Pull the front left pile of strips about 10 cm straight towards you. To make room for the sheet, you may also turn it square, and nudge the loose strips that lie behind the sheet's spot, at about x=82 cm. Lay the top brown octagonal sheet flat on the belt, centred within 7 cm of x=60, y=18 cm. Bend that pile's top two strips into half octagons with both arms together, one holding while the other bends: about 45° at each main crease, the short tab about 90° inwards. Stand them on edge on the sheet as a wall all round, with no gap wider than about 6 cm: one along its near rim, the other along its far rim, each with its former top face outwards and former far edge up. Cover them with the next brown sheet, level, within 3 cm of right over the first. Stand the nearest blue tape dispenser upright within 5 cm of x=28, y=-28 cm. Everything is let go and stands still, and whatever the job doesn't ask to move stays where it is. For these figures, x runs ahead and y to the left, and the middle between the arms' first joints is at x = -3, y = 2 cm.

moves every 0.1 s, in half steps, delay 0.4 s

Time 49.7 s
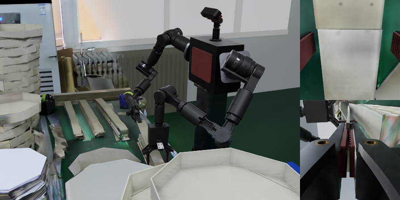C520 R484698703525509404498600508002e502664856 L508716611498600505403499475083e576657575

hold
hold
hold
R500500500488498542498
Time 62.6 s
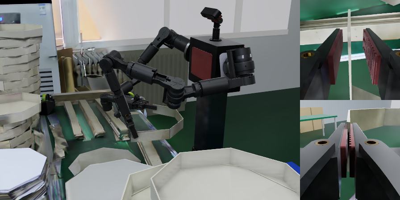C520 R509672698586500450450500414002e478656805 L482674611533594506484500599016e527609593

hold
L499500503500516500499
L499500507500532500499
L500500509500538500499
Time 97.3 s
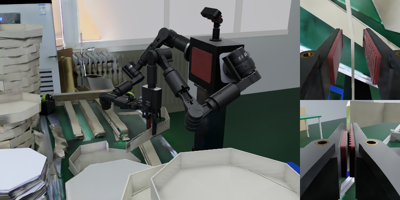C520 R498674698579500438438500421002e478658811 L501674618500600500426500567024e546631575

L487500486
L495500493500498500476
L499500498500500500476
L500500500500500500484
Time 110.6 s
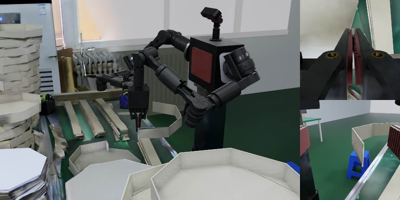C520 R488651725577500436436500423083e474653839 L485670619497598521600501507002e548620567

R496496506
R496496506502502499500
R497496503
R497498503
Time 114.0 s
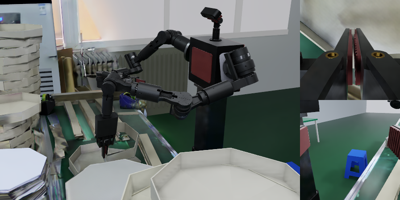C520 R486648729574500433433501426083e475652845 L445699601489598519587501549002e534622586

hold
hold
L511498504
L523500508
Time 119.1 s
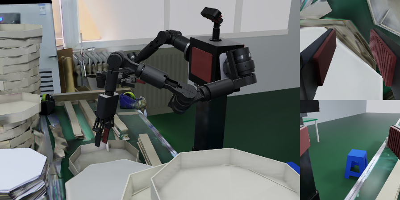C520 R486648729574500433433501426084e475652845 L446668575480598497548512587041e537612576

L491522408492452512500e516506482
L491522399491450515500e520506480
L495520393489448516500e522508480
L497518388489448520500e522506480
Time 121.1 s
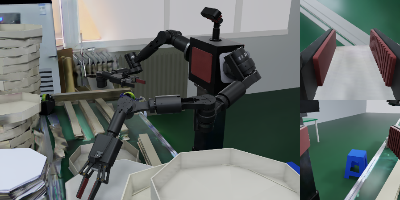C520 R486648729574500433433501426084e475652845 L445675488466568436412500547041e555617559

hold
hold
hold
hold
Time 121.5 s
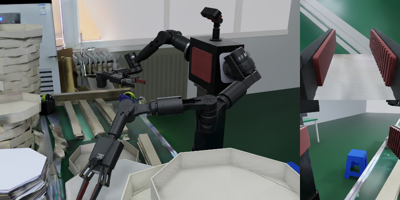C520 R486648729574500433433501426084e475652845 L445675486465567434411499546041e556617559

L500514500e497504503
L499540498e495516509
L499546498e496518511
L500528500e496510506
L500508500
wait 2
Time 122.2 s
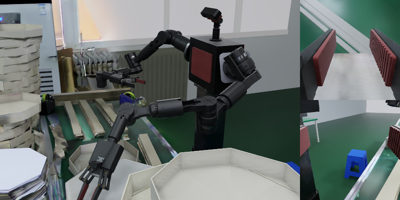C520 R486648729574500433433501426084e475652845 L445680485465567434411499546041e556618559

hold
L500512500
L500524500
L506518513
L512506523
L514500527
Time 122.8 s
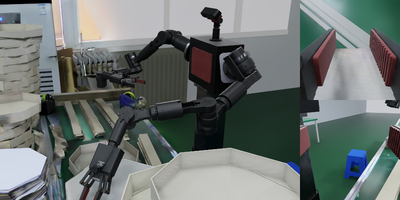C520 R486648729574500433433501426084e475652845 L445682485465567434411499546041e556620560

L515502524
L515502524
L513502525
L514502527
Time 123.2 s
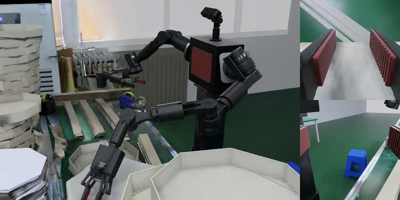C520 R486648729574500433433501426084e475652845 L446684488465566434411499546041e558621559

L513502525
L513500525
L516502526
L513502525
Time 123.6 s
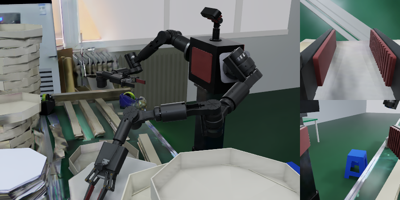C520 R486648729574500433433501426084e475652845 L449683494465566434411499546041e561621557

L513502525
L514502527
L514502527
L513502525
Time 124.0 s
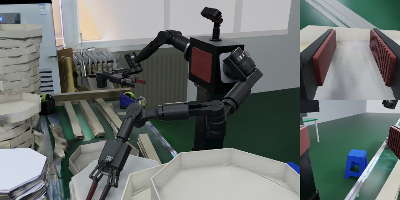C520 R486648729574500433433501426084e475652845 L452683498465566434411499546041e564621555

L514502527
L514504527
L507504517
L502504506
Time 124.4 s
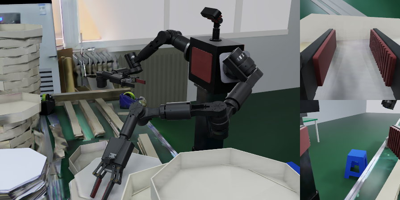C520 R486648729574500433433501426084e475652845 L454683503465566434411499546041e566622554

L501480502
L501458502
L516444532493504488500
L531436561484510474500
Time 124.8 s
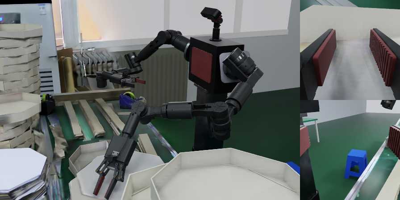C520 R486648729574500433433501426084e475652845 L456683506465566434411499546041e567622554

L535436576483514470500
L533436577484512472500
L535438576482512473500
L533438577482514473500
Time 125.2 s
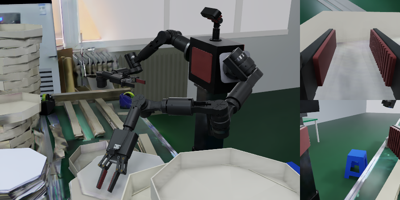C520 R486648729574500433433501426084e475652845 L460674512470566431413511548041e565619554

L518462547489510485500
L501486517
hold
hold
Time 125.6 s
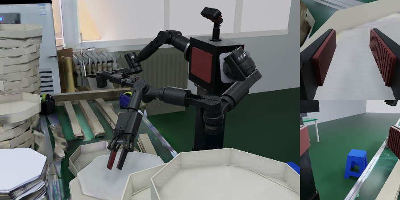C520 R486648729574500433433501426084e475652845 L467663525476563426421532552041e560616556

hold
L503506503496502495500e496506506
L515518513484508483500e489522516
L525532533468518466500e481542532
L534542557456526454500e479562546
L539544585449532448500e481580561
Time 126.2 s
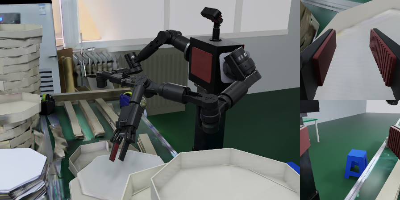C520 R486648729574500433433501426084e475652845 L468660530476561425424536554041e557616558

L545540613444536446500e487592571
L552534639444538450500e494598581
L560528657446536456500e505596587
L568520662454534463500e514592588
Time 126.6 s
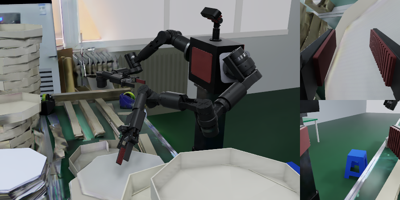C520 R486648729574500433433501426084e475652845 L475666539479543412450573547041e554627567

L572512656463530470500e521580583
L572506635472524480500e523566573
L559504605481518486500e521548558
L539504564490510491500e513528536
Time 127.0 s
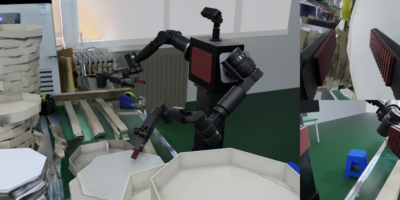C520 R486648729574500433433501426084e475652845 L487670569466515407488597520041e554645582

L516502526e506512515
L502500506
hold
hold
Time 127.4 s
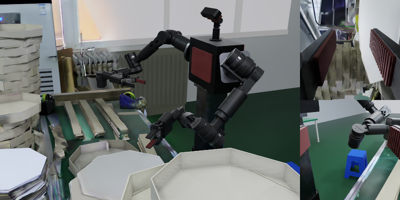C520 R486648729574500433433501426084e475652845 L499672590455506411502600505041e557655594

hold
L496510502500496500500
L492522506500490500500
L488526507500488500500
L489524509500488500500
L488524507501494502500e508516529
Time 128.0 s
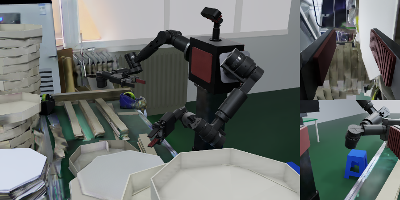C520 R486648729574500433433501426084e475652845 L499672591455505411502600505041e558657596

L486526508e514518522
L488526507
L491524508
L490524507
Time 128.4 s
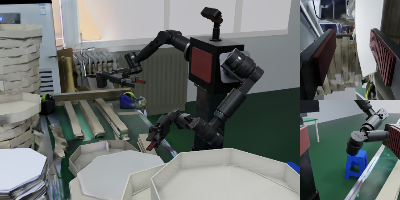C520 R486648729574500433433501426084e475652845 L496677592462505408501600505041e557659602

L488526507
L488526507
L488524507
L489514494
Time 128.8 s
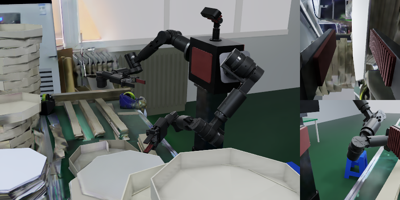C520 R486648729574500433433501426084e475652845 L494681593462505408501600505041e558661606

L489504479
L490500472e510502483
L490500472e510502483
L491500474
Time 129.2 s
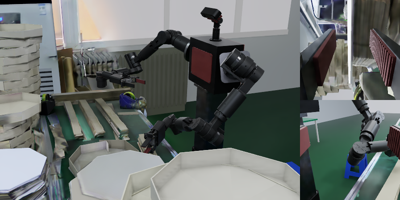C520 R486648729574500433433501426084e475652845 L492686594462505408501600505041e559662608

L488500472
L488500472
L490500472
L495500483
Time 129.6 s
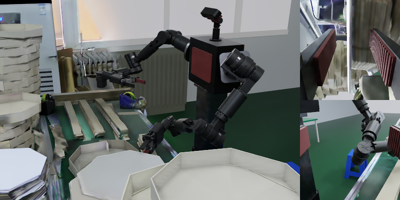C520 R486648729574500433433501426084e475652845 L490686590462505408501600505041e560662606

L498500494
L500500500500500500460
L500500500500500500460
L500500500500500500470
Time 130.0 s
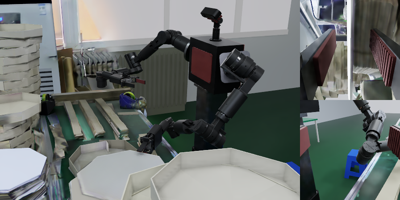C520 R486648729574500433433501426084e475652845 L488686584462505408501600505041e560661602

L500500500500500500489
hold
hold
hold
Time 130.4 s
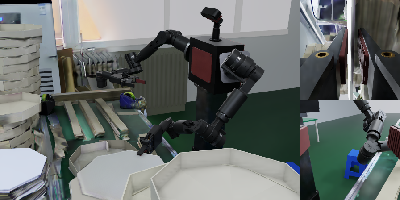C520 R486648729574500433433501426084e475652845 L487686584462505407502600504004e560661602

L500478500
L500456500
L488432532
L472418562
L477446547
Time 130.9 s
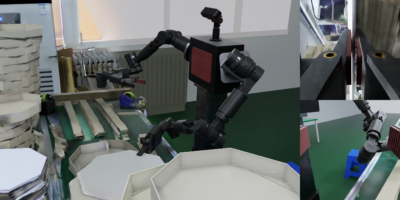C520 R486648729574500433433501426084e475652845 L488685584462505408501600505004e559660602

L492480517
hold
hold
hold
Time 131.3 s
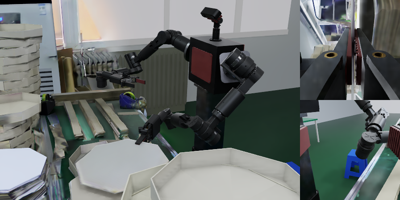C520 R486648729574500433433501426084e475652845 L485673591462506408501600506003e554657604

L493502518499504498498e493498509
L473510573503516497498e478492536
L451516639506530498498e464482568
L442514693504542498498e453472597
L449508718502548499498e452462610
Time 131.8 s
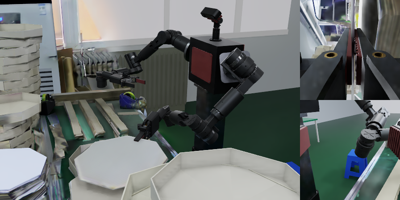C520 R486648729574500433433501426084e475652845 L484672592462506408501600506003e552656607

L466500718498548501498e460456613
L481492692494542502498e470456607
L491490650493532503498e481462587
L497490593494520502498e492476556
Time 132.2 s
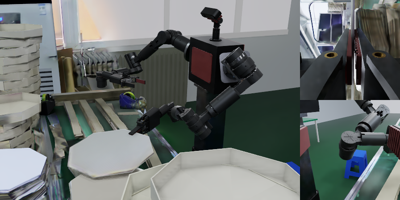C520 R486648729574500433433501426084e475652845 L474676627439509421504600508003e545651622

L499492538498508501498e497490523
L500496509
hold
hold
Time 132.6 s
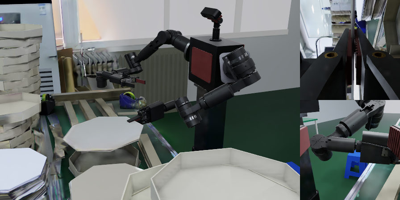C520 R486648729574500433433501426084e475652845 L472675658422506437504600504003e540645638

hold
L498544501504500494498e510512502
L501628502513502484498e528534505
L506648499514500481498e535538506
L510582498506500489498e522522506
L506520499
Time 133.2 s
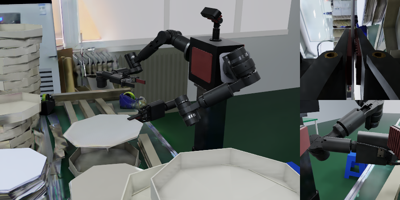C520 R486648729574500433433501426084e475652845 L471677659422507438505600505003e541646640

hold
hold
hold
L500512500
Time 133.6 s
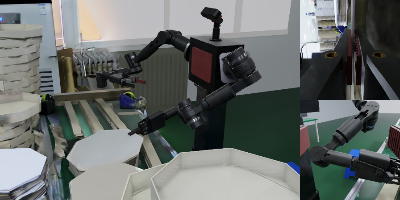C520 R486648729574500433433501426084e475652845 L472697659423518439514598511003e545650641

L500522500
L500518500
L500508500
L497506499508500488519
L497508499516500478519
